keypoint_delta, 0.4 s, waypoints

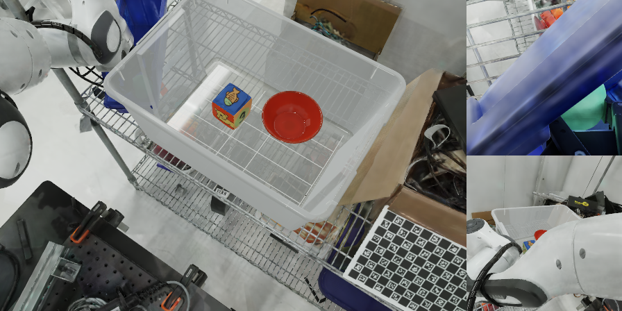R -256 871 607, 14 99 -5, 70 -7 72, 52. Camera 903, 0 91 41, 100 0 0

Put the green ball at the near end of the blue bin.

R500499499488501488510499510
